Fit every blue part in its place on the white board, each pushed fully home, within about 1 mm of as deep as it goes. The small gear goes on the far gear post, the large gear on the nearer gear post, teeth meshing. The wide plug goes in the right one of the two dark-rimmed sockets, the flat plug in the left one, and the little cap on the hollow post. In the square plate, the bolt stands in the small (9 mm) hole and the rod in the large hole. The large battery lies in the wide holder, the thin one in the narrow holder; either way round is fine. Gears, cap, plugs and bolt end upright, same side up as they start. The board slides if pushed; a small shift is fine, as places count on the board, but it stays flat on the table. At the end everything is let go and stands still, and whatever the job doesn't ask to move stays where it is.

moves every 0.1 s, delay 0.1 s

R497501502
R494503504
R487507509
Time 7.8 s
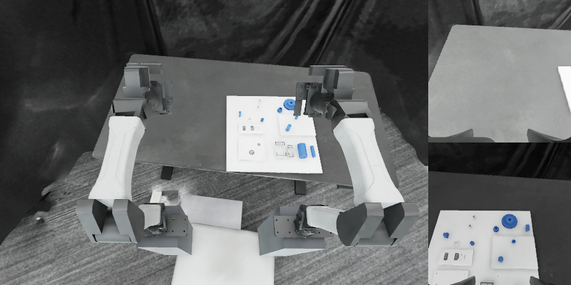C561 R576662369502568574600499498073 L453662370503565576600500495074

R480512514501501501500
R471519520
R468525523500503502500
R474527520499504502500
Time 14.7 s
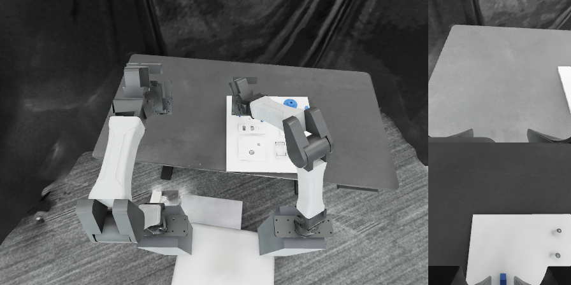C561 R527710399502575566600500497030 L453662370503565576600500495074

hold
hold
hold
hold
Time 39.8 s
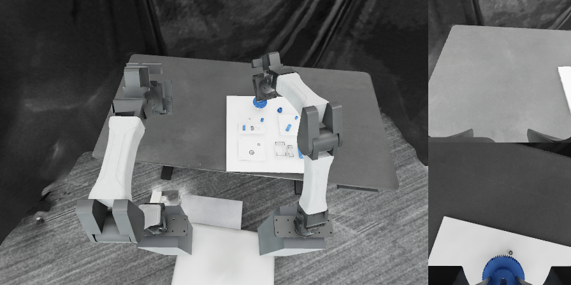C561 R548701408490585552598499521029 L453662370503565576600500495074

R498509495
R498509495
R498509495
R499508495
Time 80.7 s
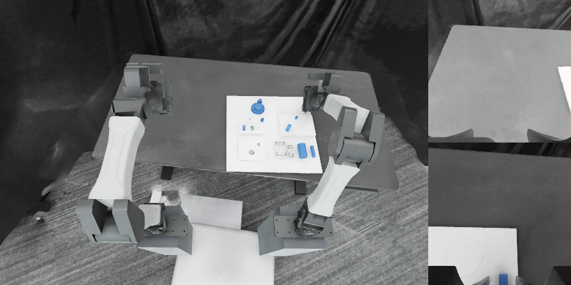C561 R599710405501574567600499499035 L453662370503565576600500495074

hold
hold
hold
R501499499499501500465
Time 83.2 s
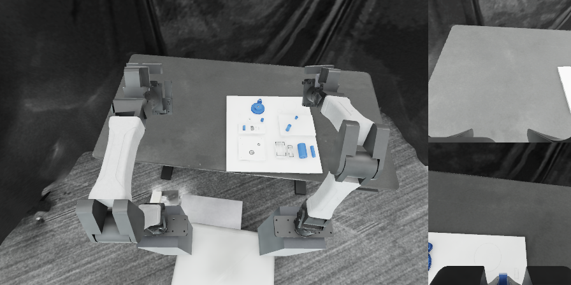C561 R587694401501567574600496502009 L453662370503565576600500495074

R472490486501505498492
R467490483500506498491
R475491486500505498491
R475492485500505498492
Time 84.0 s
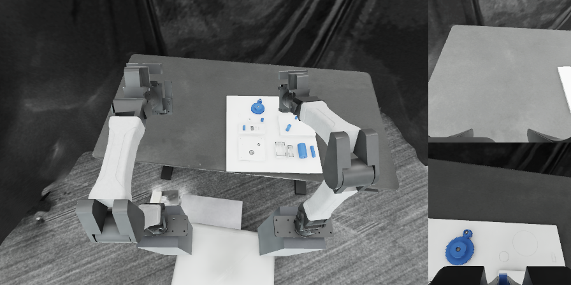C561 R565693394504569572600492501009 L453662370503565576600500495074

R475494483499505498492
R469493481499506498491
R475491485500505499492
R475490486500505499491
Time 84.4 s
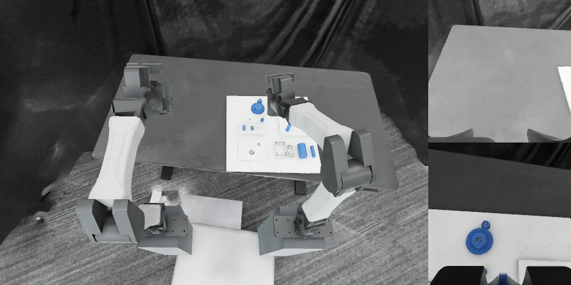C561 R554695389506571570600490501009 L453662370503565576600500495074

R474488487501506499491
R474486488501506498491
R468486489501504499492
R470489490500505499491
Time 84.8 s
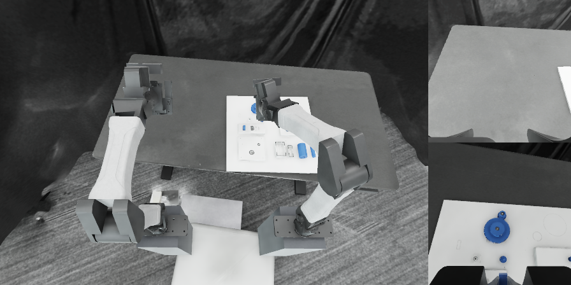C561 R545694384508573568599489500009 L453662370503565576600500495074

R479496493499506498491
R486504494497505497491
R495512496496505497491
R501515498496504497491
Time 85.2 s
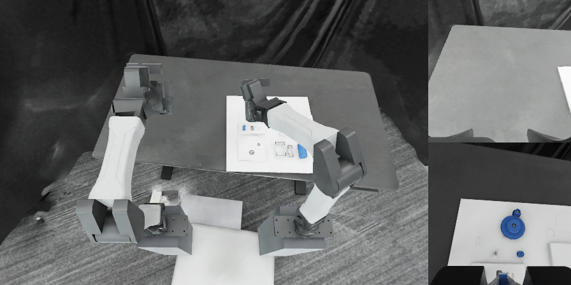C561 R538694382510574566599488499009 L453662370503565576600500495074

R502516501496503497492
R501515502497502497491
R501511503498502498492
R501508503498502498491
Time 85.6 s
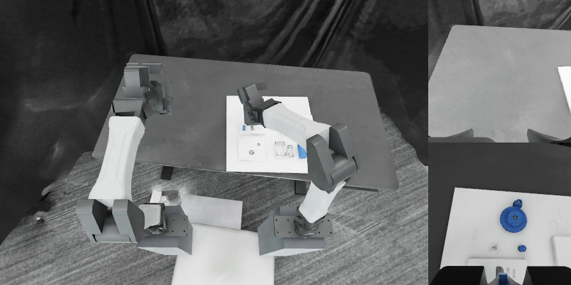C561 R539700381513577563599485498009 L453662370503565576600500495074

R500506504
R500506504499502499491
R500504504
R500504504500502499491
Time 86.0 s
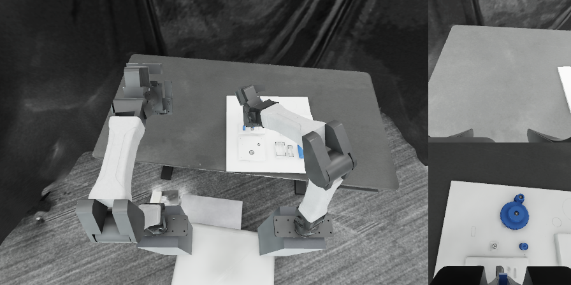C561 R539703381514579560599484498009 L453662370503565576600500495074

R499504504499501499491
R499504505
R499503505
R499501504
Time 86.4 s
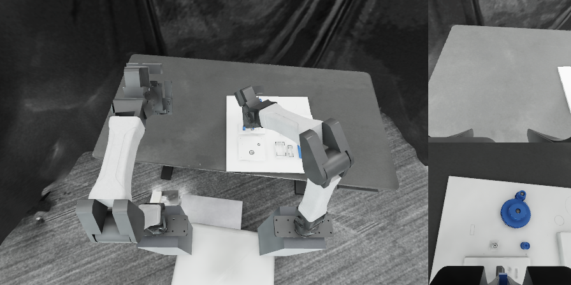C561 R539705381515580559598483499009 L453662370503565576600500495074

R499499504
R499498505
R498498505
R498498504
R498498504
R499498504
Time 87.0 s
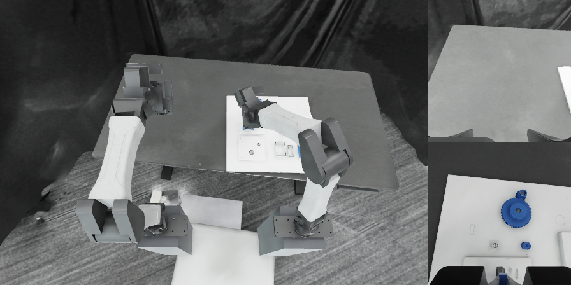C561 R539706381515580558598483499009 L453662370503565576600500495074

R500498503
R500498503
R500499502
hold
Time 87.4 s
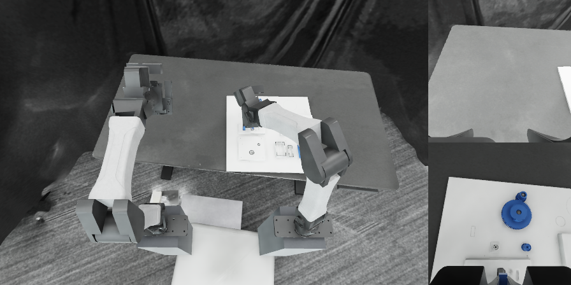C561 R538705382515579559599483498009 L453662370503565576600500495074

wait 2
R501503499499501499491
R501506498
R501507498498500499492
R501507498
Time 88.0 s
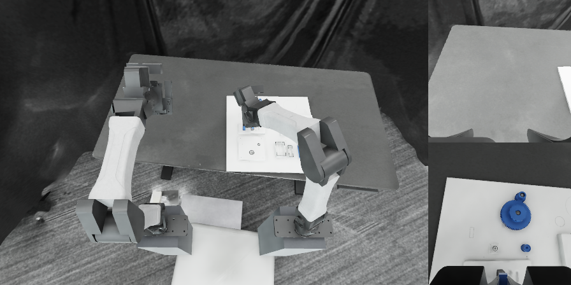C561 R539706382516579559598482497009 L453662370503565576600500495074

R501507498498500499491
R500507499
R501507499498500499492
R500506499
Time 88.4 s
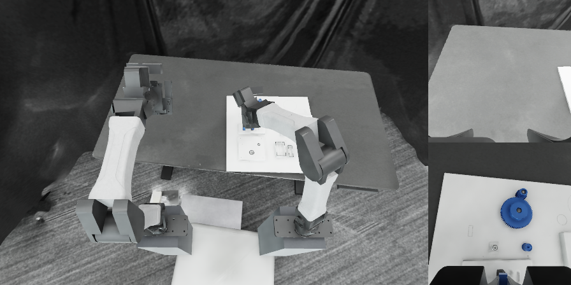C561 R539708381517580557598481497009 L453662370503565576600500495074

R500503500
R500503499
R500503499
R500503499
R501503499
R501503499
R501503498
R500503498
R501503498
R501503498
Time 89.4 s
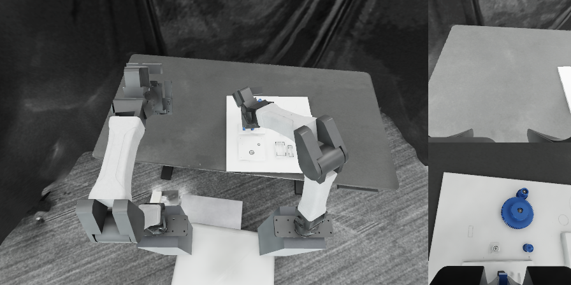C561 R539709382517580557598481497009 L453662370503565576600500495074

R501503498
R501503498
R501502498
R501502498
R501502498
R501502498
R501502498
R500502498
R500502498
R501502498
R501502498
R501502498
R500502498
R501502498
R501502498
R495500501500499502491
R489497504502499504491
R486497505503498506491
R483496507503498507491
R482492507504498508491
R480489508505498508491
R480490508505498508491
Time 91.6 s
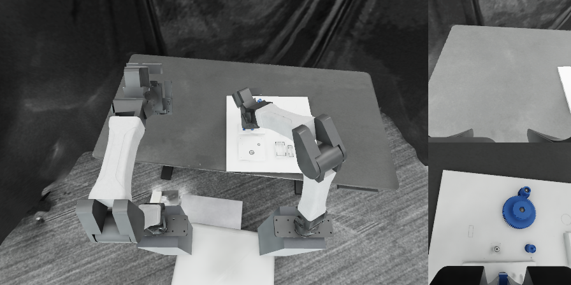C561 R538710382517581557598481497009 L453662370503565576600500495074

R480490508505498508491
R485492507504499507492
R488494506504499505492
R491496505503499504491
R491496505503499504491
R493497504503500503491
R496498503502500502491
R499499502502500501491
R501501501501500500492
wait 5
R500501500503500503491
R500501500504500505492
R500501500506500508491
R499501499506499509491
R500501500506499510491
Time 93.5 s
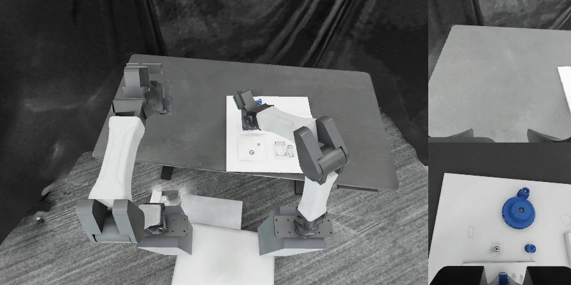C561 R539710382514578561599485496009 L453662370503565576600500495074

R500501500505499510491
R500500499505499511491
R500500499505499511491
R500499500504499508491
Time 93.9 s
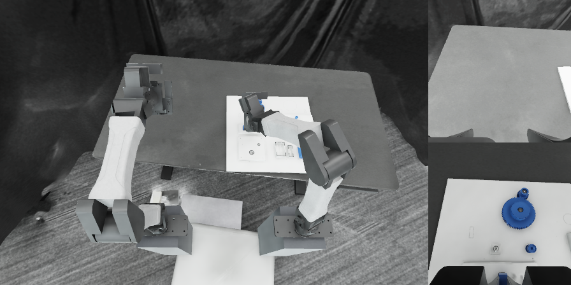C561 R539711382508575566600493496009 L453662370503565576600500495074

R499499500502499506491
R499499500501500504491
R499499499500500503491
R499499499500500503491
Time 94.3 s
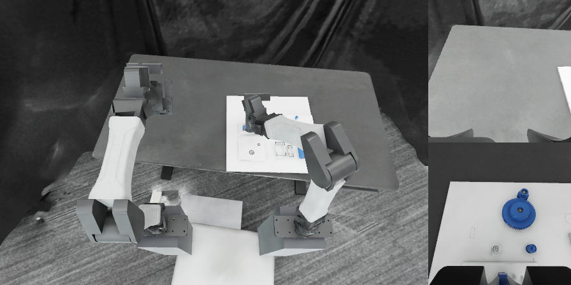C561 R539711382506574567600496497009 L453662370503565576600500495074

R499499499500500503491
R498491504503500502491
R497483508505500501491
R497482508506500501520
R496481509506500502520
R497479509506500502519
R497476509507501503500
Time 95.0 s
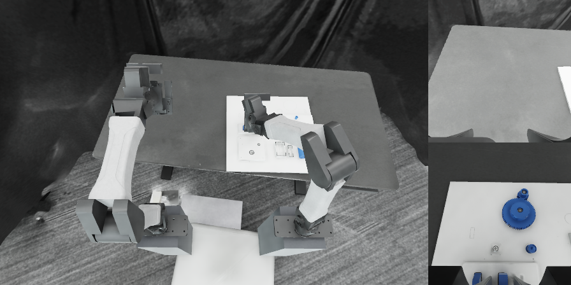C561 R539711382506574567600495496030 L453662370503565576600500495074

R496469509509500503500
R496462509510500504500
R498453510512500505500
R499446511513500505500
R502448512511498505506
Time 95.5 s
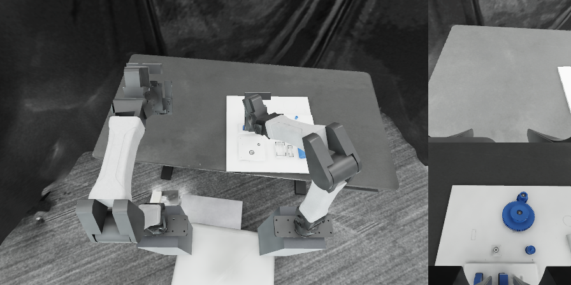C561 R539708382505572569600497496029 L453662370503565576600500495074

R504454512508496503506
R510463515502492502500
R512466519498489501500
R513467522496486501500
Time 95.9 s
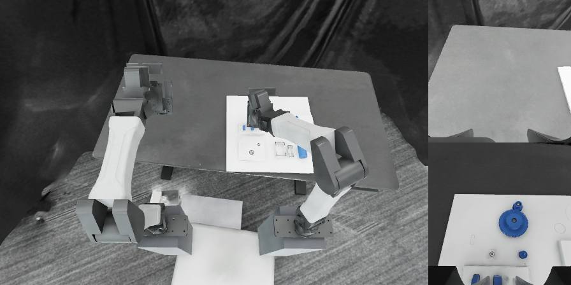C561 R543702385502573569600498500035 L453662370503565576600500495074

R513474522493483500500
R512484515490483499500
R511491509489483498500
R506493504490485499500
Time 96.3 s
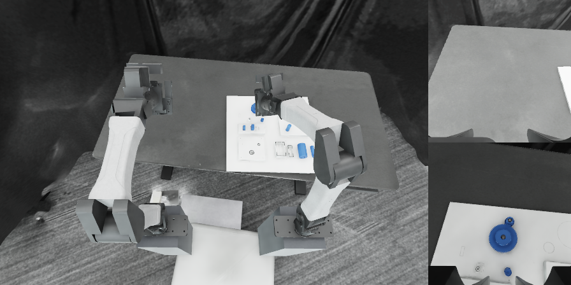C561 R549699392495579561599498511035 L453662370503565576600500495074

R503494503492488499500
R500494503495491500500
R498494503498494500500
R498493504500496501500
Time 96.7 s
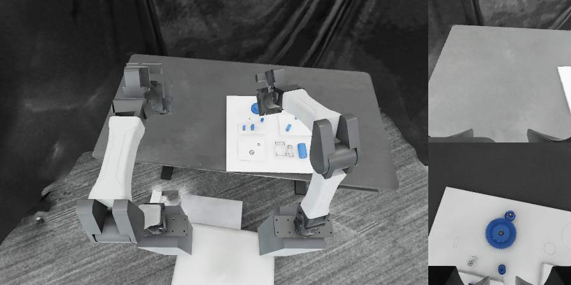C561 R551703391492586551598498519035 L453662370503565576600500495074

R497488507503497501500
R497487509504498501500
R497487511504498501500
R498488511504499501500
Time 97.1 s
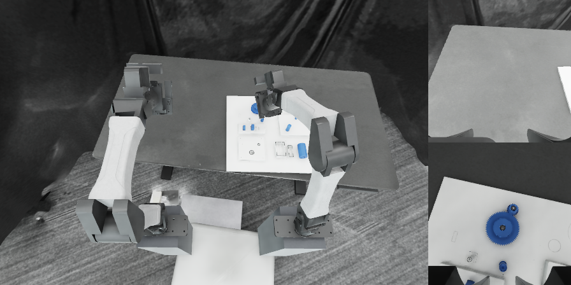C561 R551705390491587548598498520035 L453662370503565576600500495074

R498488511504499501500
R497485511505499501500
R497483511505499501500
R497482511506499502500
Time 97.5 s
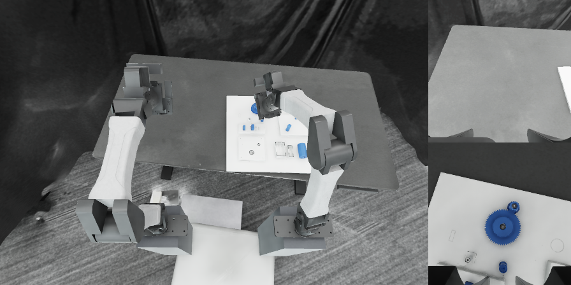C561 R551707390492588546598498521035 L453662370503565576600500495074

R497481512506499502500
R497481512506499502500
R497481512506499502500
R497481512506499501500
R498482511506499501500
R499486507504499501500
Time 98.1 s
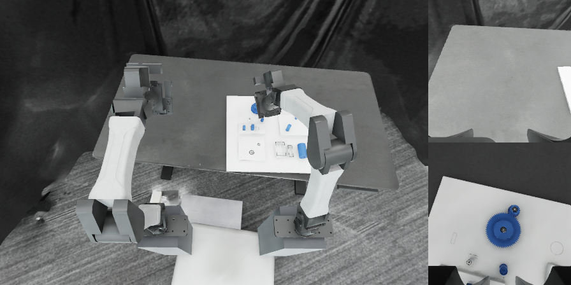C561 R550705392491587548598499521035 L453662370503565576600500495074

R500490503503499501500
R500492502
R500492502
R499492502
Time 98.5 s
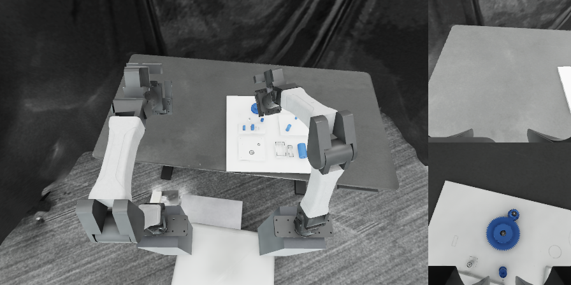C561 R550704392490587549598499522035 L453662370503565576600500495074

R499493502
R499495501
R500498501
hold
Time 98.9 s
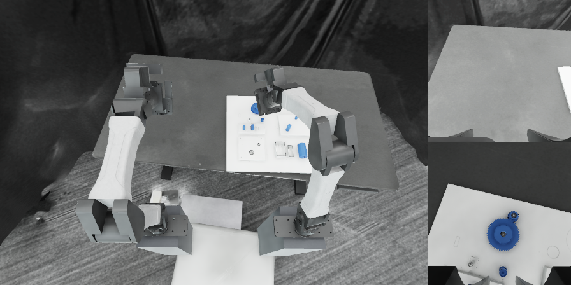C561 R550702392490586550598499522035 L453662370503565576600500495074

hold
hold
R500504500
R500507499498500499500
R500513499497501499500
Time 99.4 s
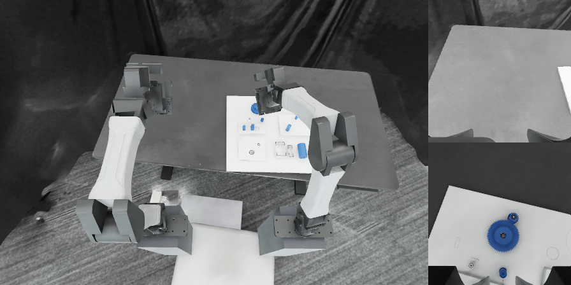C561 R550702393489585551598499522035 L453662370503565576600500495074

R501519498495501499500
R501523498494501498500
R501527498493501498500
R501527498493501498500
R501525498493501498500
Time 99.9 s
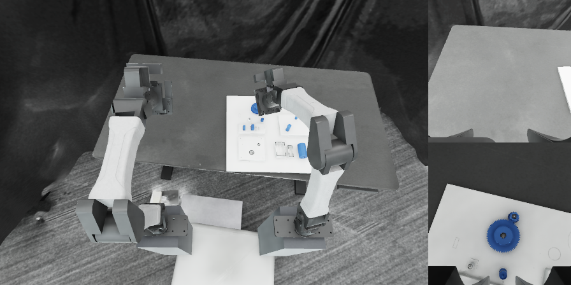C561 R550705393490587549598499522035 L453662370503565576600500495074

R501523499494501498500
R501521499495501499500
R502522497494501498500
R502522497494501498500
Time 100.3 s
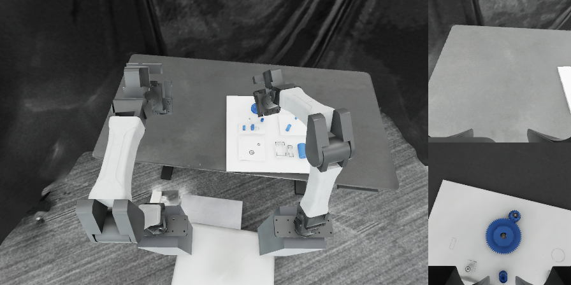C561 R550707393490587548598499522035 L453662370503565576600500495074

R501522497494501498500
R501521497494501498500
R501519497495501499500
R501517497495501499500
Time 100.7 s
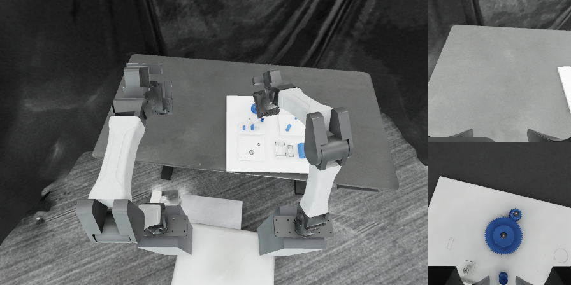C561 R550709393491588546598499522035 L453662370503565576600500495074

R502516497495501499500
R501516497496501499500
R501516497495501499500
R501516497495501499500
R501514497496500499500
R502509496497500499500
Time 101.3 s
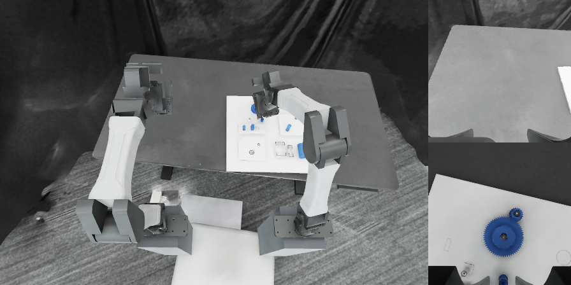C561 R550712393491589544598499522035 L453662370503565576600500495074

R502503497
R501501498
R501501498
R501501498
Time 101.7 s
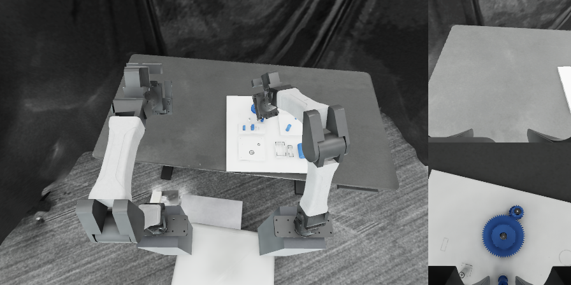C561 R550713392491590543598499522035 L453662370503565576600500495074

hold
hold
hold
R500500500500500500465
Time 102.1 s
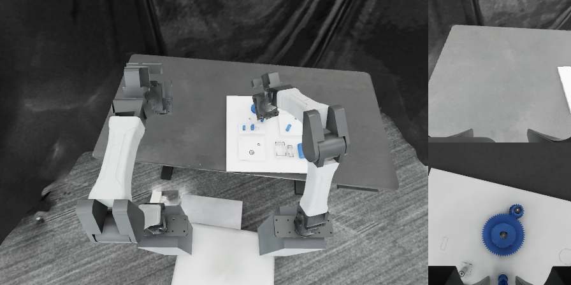C561 R550713392491590543598499522035 L453662370503565576600500495074

R500500500500500500465
R500500500500500500479
R500500500500500500491
R500500500500500500491
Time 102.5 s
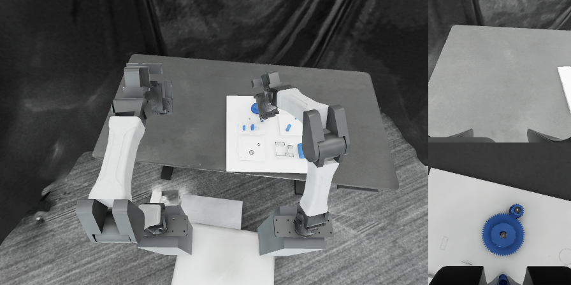C561 R550713392492590543598499522010 L453662370503565576600500495074

R500500500500500500491
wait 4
R500497500
R500494500502500500491
R500485500504500501491
R500476500506500501491
R499464501509500502491
R498454501512500503491
R494454500513499503491
R490461499512498503491
